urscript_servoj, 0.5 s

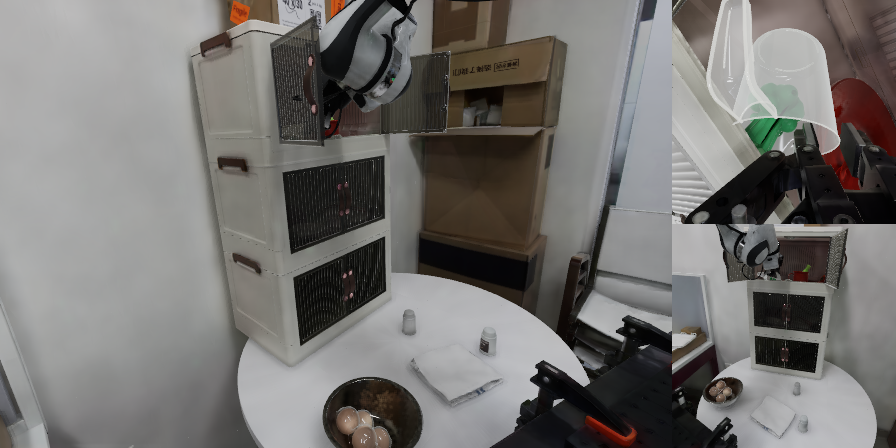R joints -15 30 29 -102 15 183 89, 821 136 611, 76 29 -58, 65 -30 70, 24. Camera 22 472 612, 86 -43 -29, -46 -88 -5
servoj([-0.2568, 0.5271, 0.5072, -1.7793, 0.2618, 3.1985, 1.5527])
rq_move(185)

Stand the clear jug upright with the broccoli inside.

servoj([-0.2403, 0.5662, 0.4879, -1.7277, 0.2258, 3.1801, 1.5604])
rq_move(254)
